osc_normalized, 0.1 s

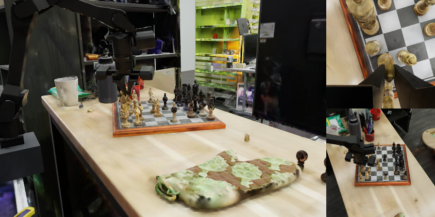R 360 -73 121, 16 20 -97, 78 -62 0, 7. Camera -15 -892 324, 51 81 -28, 84 -54 -1

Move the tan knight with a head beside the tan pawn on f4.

[0.028, 0.015, 0.002, 0.000, 0.000, 0.000, 0.99]
